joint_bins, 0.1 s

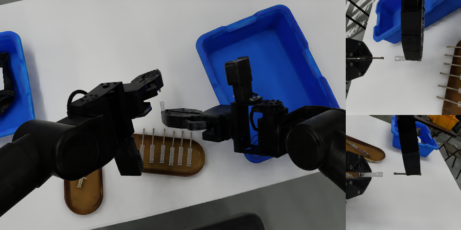R joints -15 -28 37 -77 -67 33 9, 425 -39 108, 39 69 -60, 22 -71 -67, 8. L joints -61 24 -98 -73 -70 -10 -20, 505 -32 147, 44 -48 -76, 27 88 -40, 3. Camera 255 -4 1021, 18 -5 -98, -25 -97 0

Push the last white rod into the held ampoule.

128 128 128 128 128 128 128 0 132 129 132 127 122 128 128 0
